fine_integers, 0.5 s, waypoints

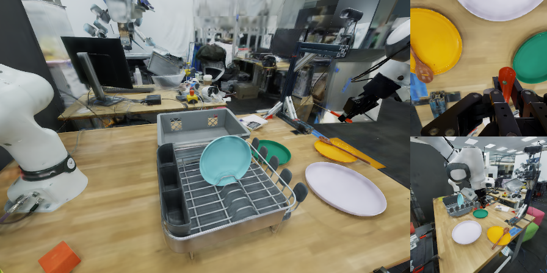R 570 -89 222, 29 16 -94, -1 99 16, 17. Camera 180 578 496, 80 -24 -54, -28 -96 2
57019,-8871,22238,248,28345,2351,1713

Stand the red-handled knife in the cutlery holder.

54082,10516,31411,7334,27666,6484,0
